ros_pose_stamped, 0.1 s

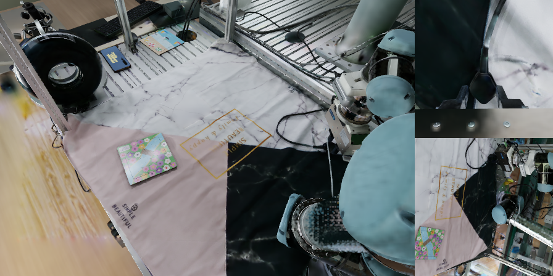R 243 -247 31, -1 0 -100, 81 -59 0, 39. Camera 128 376 696, 46 -39 -80, -63 -78 3
pose: {position: {x: 0.2425, y: -0.2467, z: 0.0309}, orientation: {x: -0.891, y: -0.455, z: 0.003, w: 0.000}}
gripper: {position: 0.0387}

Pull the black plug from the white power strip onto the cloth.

pose: {position: {x: 0.2418, y: -0.2473, z: 0.0264}, orientation: {x: -0.891, y: -0.455, z: 0.003, w: 0.001}}
gripper: {position: 0.0239}
